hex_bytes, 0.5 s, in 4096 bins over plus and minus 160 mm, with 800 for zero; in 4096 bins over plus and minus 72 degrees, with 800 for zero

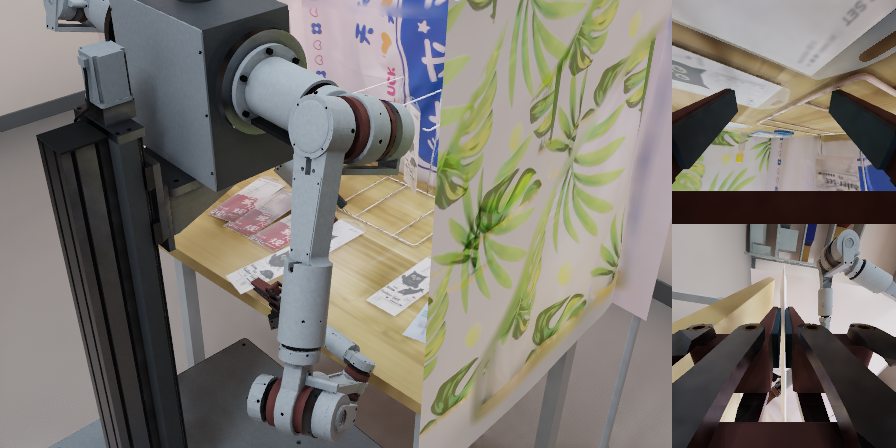R -156 1045 1357, -65 4 76, -14 -99 -6, 3. L 10 1088 1695, 71 66 -25, 26 9 96, 78. Camera 1104, 0 55 84, 100 0 0

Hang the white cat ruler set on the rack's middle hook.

1D196C8A78EE76D4A2FFF800800800800800800000
